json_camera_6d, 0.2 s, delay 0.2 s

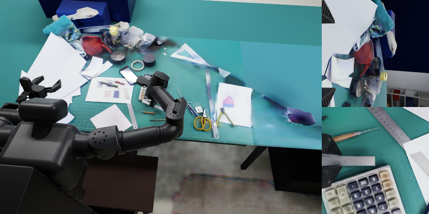R -48 -17 1460, -15 48 87, 45 -75 49, 18. L -637 -174 1373, 25 -63 74, 97 20 -16, 108. Camera 1257, 0 -55 -84
{"right": {"position": [-0.048, -0.017, 1.460], "rotation": [-0.880, -0.464, 0.100, 0.449, -0.746, 0.491], "gripper": 0.018}, "left": {"position": [-0.637, -0.174, 1.373], "rotation": [0.049, -0.753, -0.656, 0.967, 0.201, -0.159], "gripper": 0.108}}

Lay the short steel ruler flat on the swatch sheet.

{"right": {"position": [-0.049, -0.030, 1.446], "rotation": [-0.881, -0.465, 0.092, 0.447, -0.752, 0.485], "gripper": 0.000}, "left": {"position": [-0.637, -0.174, 1.373], "rotation": [0.049, -0.753, -0.656, 0.967, 0.201, -0.159], "gripper": 0.108}}
